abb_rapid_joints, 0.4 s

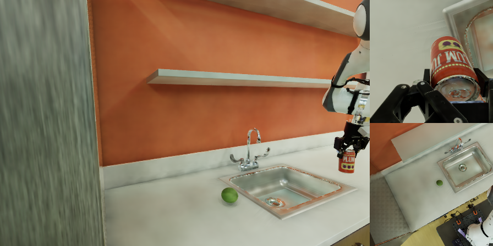R joints -33 28 -18 -109 26 147 -50, 450 -517 127, 21 -11 -97, 35 94 -3, 58. Camera -12 489 396, 91 -40 -12, -40 -92 -2
MoveAbsJ [-32.9,28.4,-18.1,-108.7,26.0,146.9,-50.4], vmax, fine, tool0;
g_MoveTo 57.6;

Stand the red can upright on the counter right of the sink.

MoveAbsJ [-40.2,38.4,-15.9,-94.0,29.7,141.1,-55.4], vmax, fine, tool0;
g_MoveTo 18.2;
